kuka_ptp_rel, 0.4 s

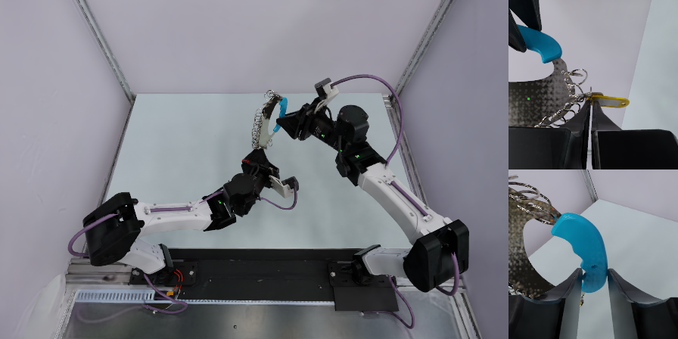R joints 24 73 60 12 -25 19, 345 -59 340, 66 75 -2, 71 -63 -32, 27. L joints -63 83 42 38 -36 79, 294 5 260, 89 -46 -2, -9 -13 -99, 2. Camera -192 11 952, 52 2 -85, 1 -100 -1

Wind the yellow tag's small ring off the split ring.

R: PTP_REL {A1 0.05, A2 0.09, A3 0.89, A4 -1.01, A5 0.08, A6 -2.22}
R: GRIP(0.0)
L: PTP_REL {A1 -0.07, A2 0.19, A3 0.29, A4 0.07, A5 -0.05, A6 0.03}
L: GRIP(0.0)
